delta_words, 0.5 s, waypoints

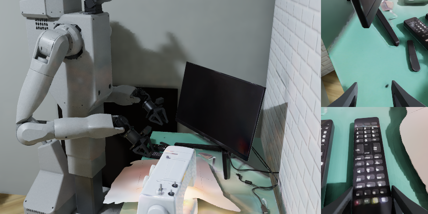R -49 852 1664, 73 62 -30, -40 3 -92, 48. L 19 792 1922, 64 53 -55, -67 4 -74, 43. Camera 871, 0 34 94, 100 0 0

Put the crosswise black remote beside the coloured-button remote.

R right 3 up 2 away 1 tipaway 1 close 16 L right 0 tipaway 1 open 1
